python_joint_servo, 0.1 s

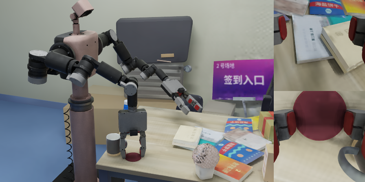R joints -10 85 132 29 -49 58 78, 460 -269 11, 1 0 -100, -89 -46 -1, 81. L joints -116 -74 148 -82 5 29 -50, 703 151 139, 75 -46 -47, -47 -88 10, 106. Camera 993 -1679 931, -32 88 -34, 94 34 0
right.servo_j([-0.181, 1.479, 2.308, 0.507, -0.863, 1.019, 1.360])
right.gripper.move(0.081)
left.servo_j([-2.031, -1.295, 2.575, -1.428, 0.090, 0.504, -0.870])
left.gripper.move(0.106)

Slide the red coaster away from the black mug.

right.servo_j([-0.202, 1.503, 2.309, 0.437, -0.845, 1.048, 1.389])
